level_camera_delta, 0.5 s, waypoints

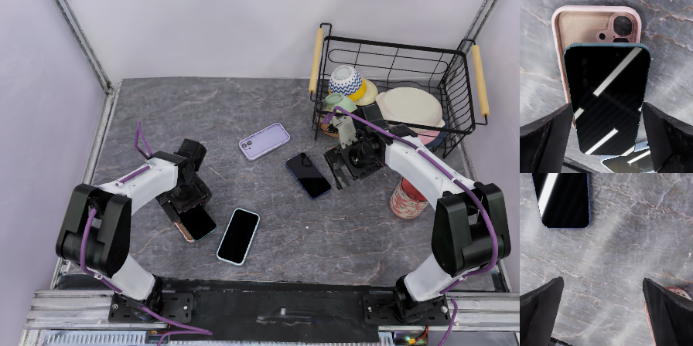R 215 869 485, -21 92 33, 85 1 52, 84. L -219 933 421, -20 97 17, 78 6 62, 72. Camera 973, -3 87 50, 100 3 0

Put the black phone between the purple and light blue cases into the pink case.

R500500500501500500501 L500490508506500498487
